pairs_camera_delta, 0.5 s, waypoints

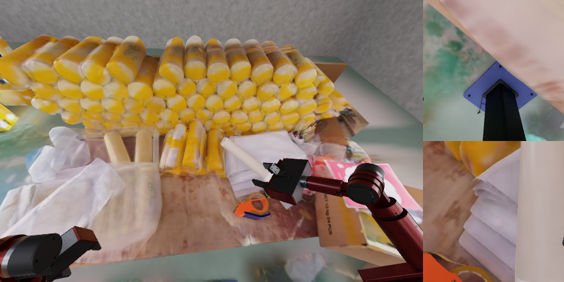R 195 128 577, -59 2 81, 62 -63 47, 78. L -406 367 468, -5 61 79, 69 -55 47, 78. Camera 740, 6 -61 -79

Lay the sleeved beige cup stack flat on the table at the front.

R: position x=+50 y=-12 z=+9 rotation rx=-5.3 ry=+5.2 rz=+4.3 grip=+1 | L: grip=-1
